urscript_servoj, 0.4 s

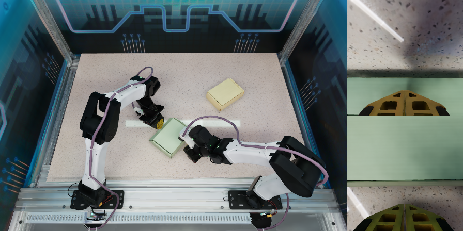R joints 51 83 32 -3 1 0, 207 -49 27, 37 46 -81, 78 -63 0, 0. L joints -25 123 91 -65 27 -74, 306 74 34, -30 -35 -89, 77 -64 -1, 0. Camera -167 7 946, 50 0 -86, 0 -100 0
servoj([0.8902, 1.4471, 0.5509, -0.0475, 0.0138, 0.0063]) # right
rq_move(255) # right
servoj([-0.4449, 2.1528, 1.5920, -1.1322, 0.4679, -1.2965]) # left
rq_move(255) # left

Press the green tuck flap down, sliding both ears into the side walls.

servoj([0.8883, 1.4410, 0.5683, -0.0199, 0.0104, 0.0060]) # right
servoj([-0.4449, 2.1527, 1.5900, -1.1322, 0.4680, -1.2965]) # left
